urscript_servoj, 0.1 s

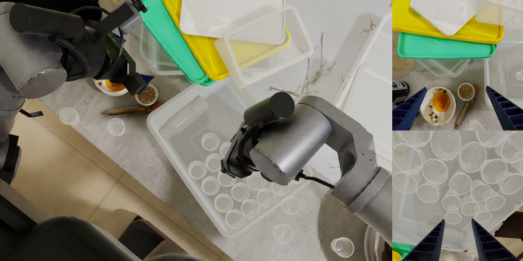R joints -91 -34 81 -96 -89 65 71, 312 56 94, -5 18 -98, -98 -19 1, 47. L joints -3 38 27 -139 52 102 87, 340 326 166, 55 -13 -82, -25 -97 -2, 103. Camera 173 41 821, 18 14 -97, 61 -80 0
servoj([-1.5949, -0.5938, 1.4141, -1.6819, -1.5604, 1.1322, 1.2456]) # right
rq_move(139) # right
servoj([-0.0439, 0.6638, 0.4698, -2.4345, 0.9123, 1.7806, 1.5131]) # left
rq_move(0) # left

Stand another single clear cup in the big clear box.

servoj([-1.6200, -0.6508, 1.4446, -1.7653, -1.5332, 1.1766, 1.2490]) # right
rq_move(135) # right
